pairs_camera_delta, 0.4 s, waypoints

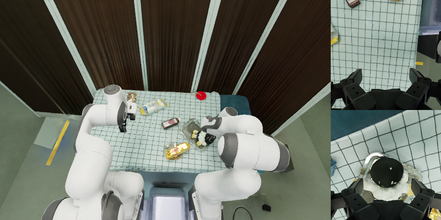R 333 179 1227, -10 53 84, -41 75 -52, 85. L -235 85 1022, -1 53 85, -1 85 -53, 85. Camera 1224, 2 -55 -83

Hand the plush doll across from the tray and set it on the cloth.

R: position x=-5 y=+32 z=+52 rotation rx=+0.2 ry=+1.0 rz=+1.1
